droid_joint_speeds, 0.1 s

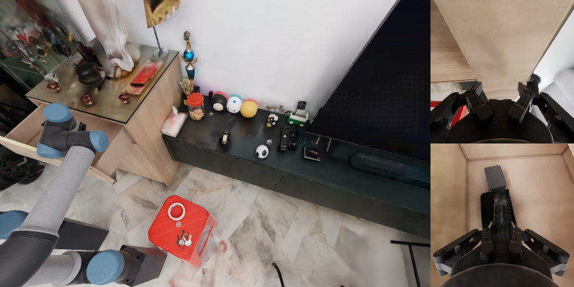R joints -160 -90 98 -110 -67 -63, 423 150 362, 3 44 -90, 100 -9 -1, 40. L joints -162 -135 146 -18 -218 87, 255 266 346, 82 -57 7, -9 0 100, 85. Camera 174 -657 1122, 50 17 -85, 32 -95 0

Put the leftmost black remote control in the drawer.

[0.00, -0.01, 0.03, -0.03, 0.00, 0.00, 0.30, 0.00, 0.00, 0.00, 0.00, 0.00, 0.00, 0.00]
